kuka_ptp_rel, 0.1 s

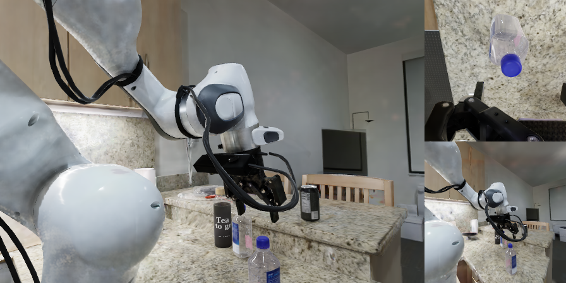R joints 0 -44 -2 -167 -1 140 1, 368 -10 110, 28 -1 -96, 2 100 0, 87. Camera -112 -338 274, 72 70 3, 70 -72 -3

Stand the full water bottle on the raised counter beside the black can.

PTP_REL {A1 -0.06, A2 1.05, A3 -0.24, A4 -0.88, A5 -0.06, A6 2.06, A7 -0.31}
GRIP(75.0)
